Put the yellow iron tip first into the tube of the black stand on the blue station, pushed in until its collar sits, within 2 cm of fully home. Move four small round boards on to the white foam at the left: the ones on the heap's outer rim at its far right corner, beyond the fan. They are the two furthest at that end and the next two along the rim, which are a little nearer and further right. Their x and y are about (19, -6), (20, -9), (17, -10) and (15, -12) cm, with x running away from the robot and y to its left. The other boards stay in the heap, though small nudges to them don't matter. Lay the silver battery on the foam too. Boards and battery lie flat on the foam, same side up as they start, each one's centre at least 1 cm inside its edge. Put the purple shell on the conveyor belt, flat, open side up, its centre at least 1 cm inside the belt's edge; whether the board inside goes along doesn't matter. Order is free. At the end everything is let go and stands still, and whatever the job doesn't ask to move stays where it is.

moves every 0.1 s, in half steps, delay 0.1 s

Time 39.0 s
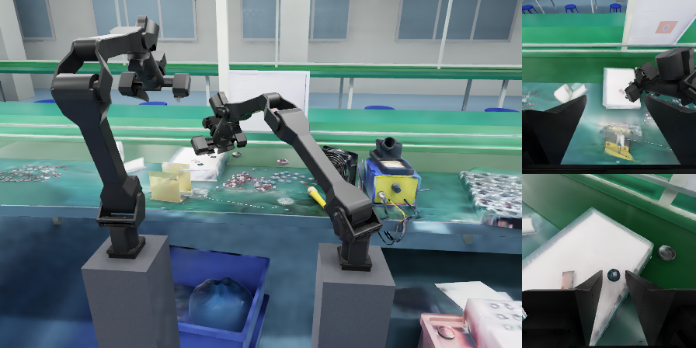C522 R458605548463569563584496554029 L428548512507565575600500491087

hold
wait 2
R500488500
R499476497
R500482500
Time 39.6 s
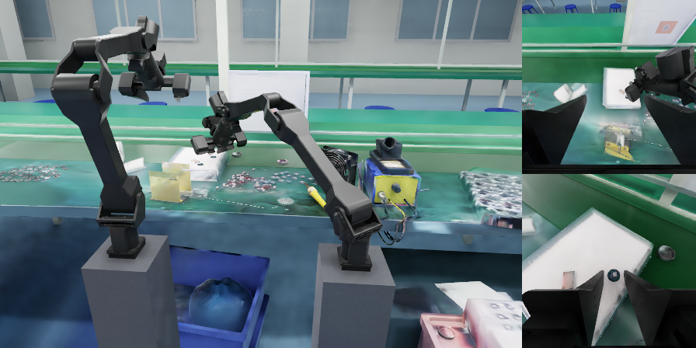C522 R458604547463569562584496554029 L428548512507565575600500491087

R500480500502500501500
R500476500
R501482498
R500492500
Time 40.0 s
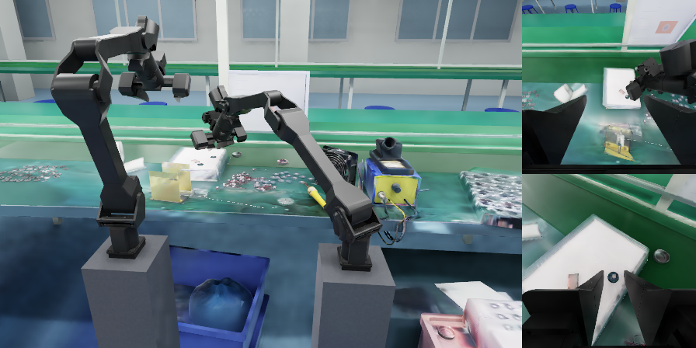C522 R458599547463568563584496554029 L428548512507565575600500491087

hold
hold
hold
hold
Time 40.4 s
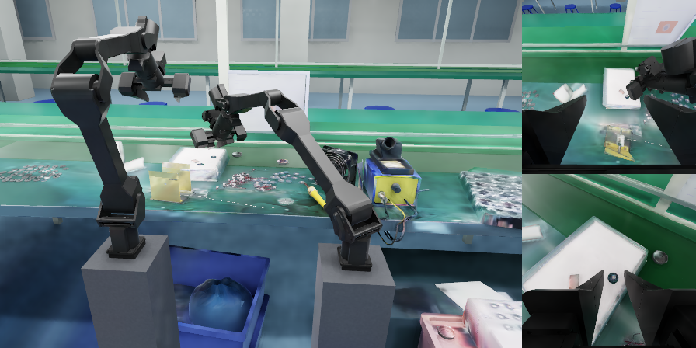C522 R458600547463568563584496554029 L428548512507565575600500491087

R516504503499502497500
R556516511492508492500
R612530518482514486500
R664538519472520479500
R699546508464526478500
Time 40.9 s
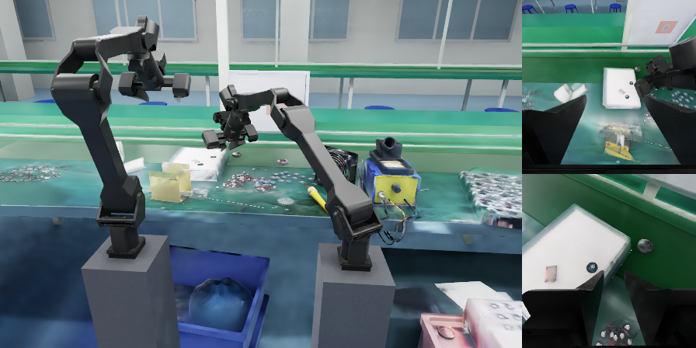C522 R477604550475578557588494547029 L428548512507565575600500491087

R718542490459528478500
R722538465454528480500
R710528447454528485500
R687520435456526490500
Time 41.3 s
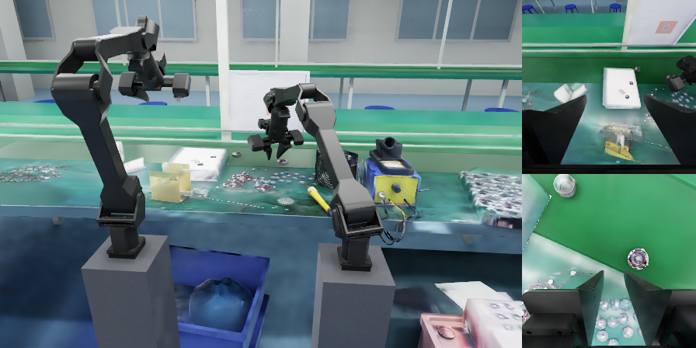C522 R521609544496594534595494530029 L428548512507565575600500491087

R651510432462522492500
R609504440471516496500
R563500460483510499500
R524500484494504499500
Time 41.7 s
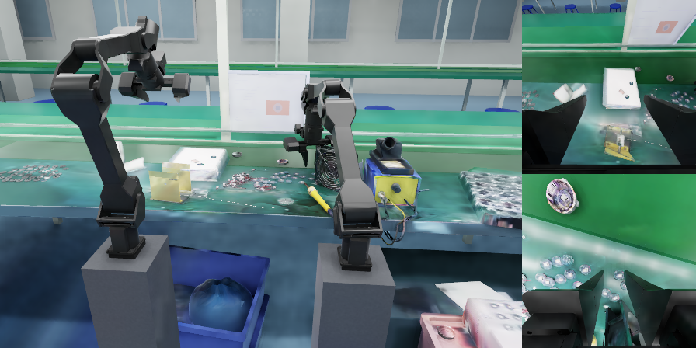C522 R544609532501599514598496519029 L428548512507565575600500491087

R503500497
hold
hold
hold
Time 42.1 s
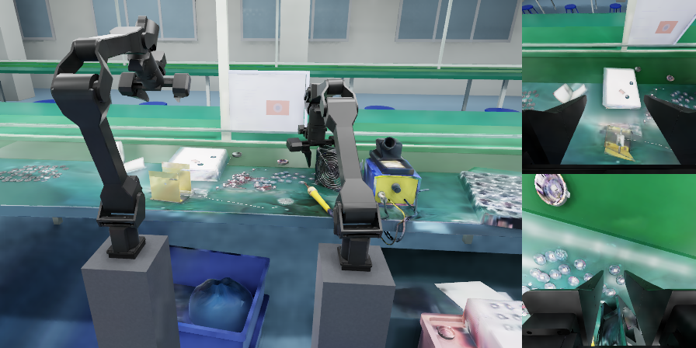C522 R544609532501599514598496519029 L428548512507565575600500491087

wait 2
R500510500
R500522500
R501528498
R501526498
R501516498
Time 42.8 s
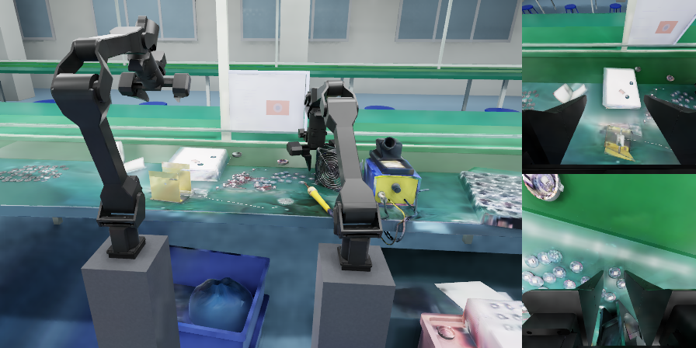C522 R544614532501599513598496519029 L428548512507565575600500491087

R500508500
R500506500
R499508502
R500510500
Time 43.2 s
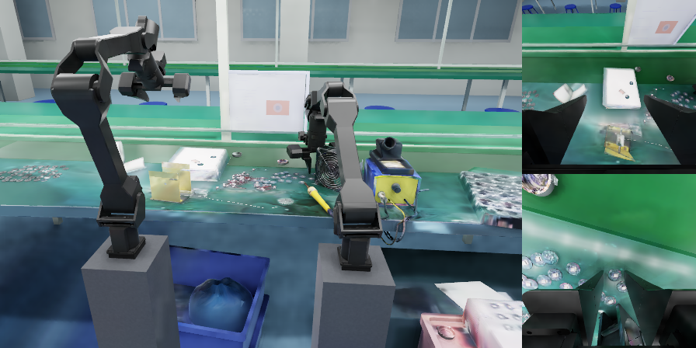C522 R544615532501599514598496519029 L428548512507565575600500491087

R501506498499500502495
R499504497497500501495
R500502500498500499492
R502502501501500498492
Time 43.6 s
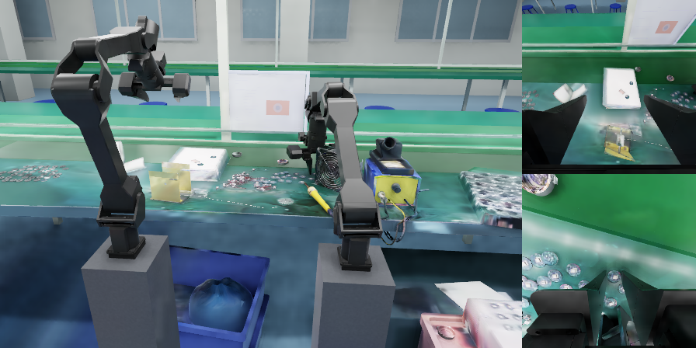C522 R544615532501599513598497519023 L428548512507565575600500491087

R503502499500500500492
R501502498500500500492
R500502500500500500495
R501502498498500499495
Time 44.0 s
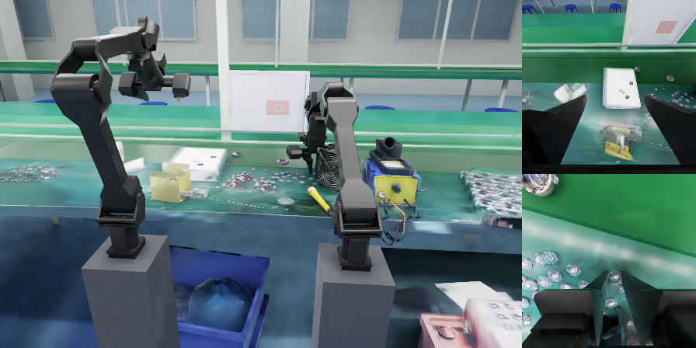C522 R543615532500599514598497519017 L428548512507565575600500491087

R503488499500500500506
R500478500
R500480500
R497476501
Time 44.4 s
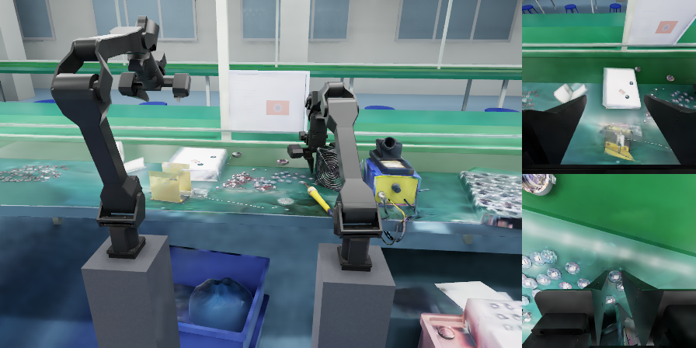C522 R544613532501599513598497518017 L428548512507565575600500491087

R496470500
R497476501
R498476499
R498472499
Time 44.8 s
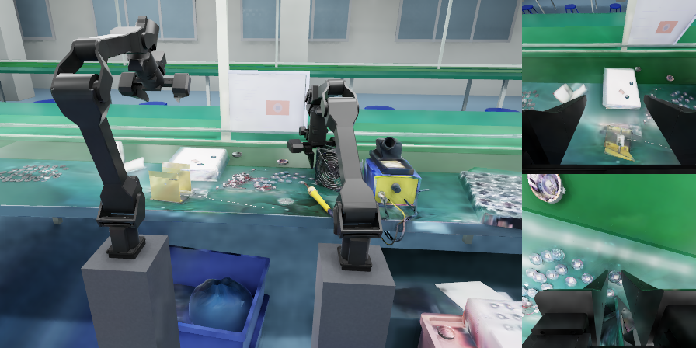C522 R544610532501599513598497518017 L428548512507565575600500491087

R497478501
R498490499
R497496501
R498496499
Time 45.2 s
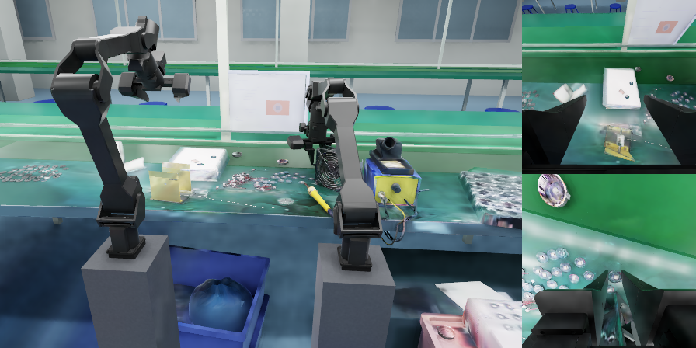C522 R544607532501599513598497519017 L428548512507565575600500491087

R497496501
R496496500
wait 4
R480500511504496500500
R421498531515488500500
R340494553531474505500
R267488556542464509500
R220480538546460515500
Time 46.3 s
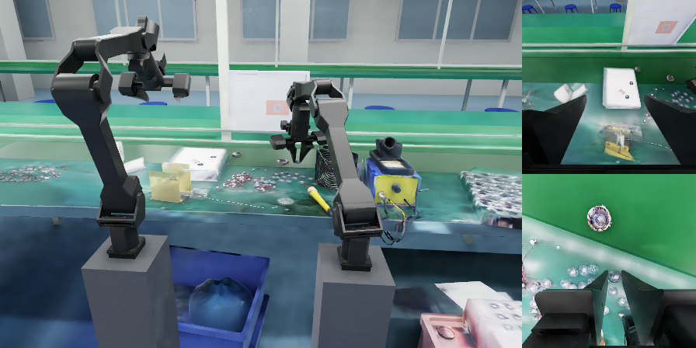C522 R517607540495595531594494533017 L428548512507565575600500491087

R204472505545458522500
R221464475541460526500
R274468459531468524500
R359478463517480516500
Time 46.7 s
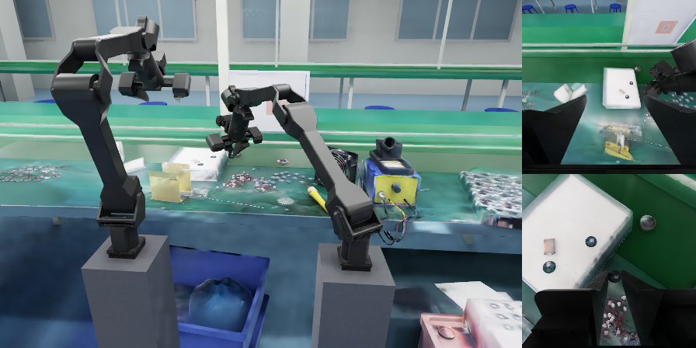C522 R463603538469580551583495556017 L428548512507565575600500491087

R444492483507494505500
R492498499
hold
hold
